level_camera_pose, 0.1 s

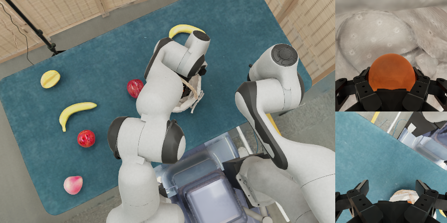R 306 1029 288, 0 100 1, -55 1 -84, 85. L 42 1266 341, -26 88 -41, 51 -23 -83, 69. Camera 1332, 0 98 19, 100 0 0
R577757322500600501445501416085 L510816335474588459551477417069

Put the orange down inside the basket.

L509818334473587459542473414030
